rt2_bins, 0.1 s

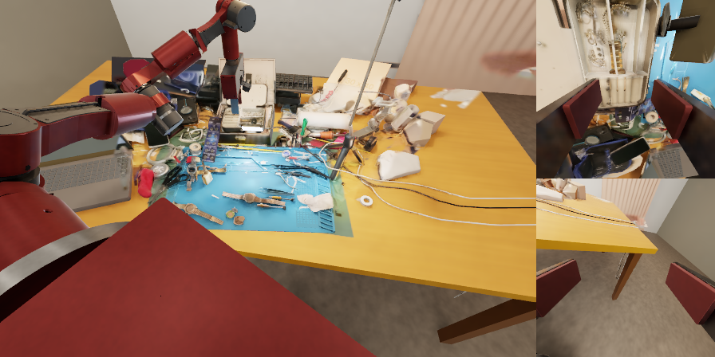R 428 -425 89, 94 -1 -33, 9 -95 29, 92. L 639 586 156, 0 -1 -100, -85 -53 1, 52. Base. Head 37 49. Camera 81 35 656, 53 39 -75, 60 -80 0

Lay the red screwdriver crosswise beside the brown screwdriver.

0 128 128 128 128 128 128 1 126 124 130 128 128 128 118 128 128 128 128 128
